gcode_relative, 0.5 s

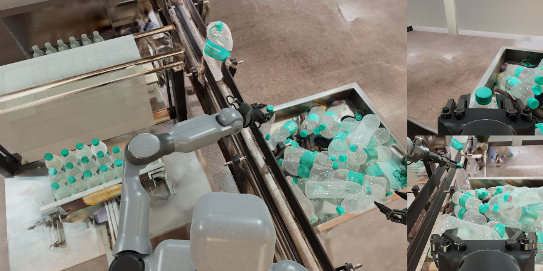R 287 -575 306, 71 39 -59, 47 -88 -3, 89. L 710 -231 203, 63 -63 -46, -71 -70 0, 49. Camera -127 5 1296, 53 3 -85, 6 -100 0

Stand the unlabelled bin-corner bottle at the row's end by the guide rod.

T2 G91 G1 X2.5 Y-2.5 Z-1.7 A-0.1 B0.2 C0.0 S5.1
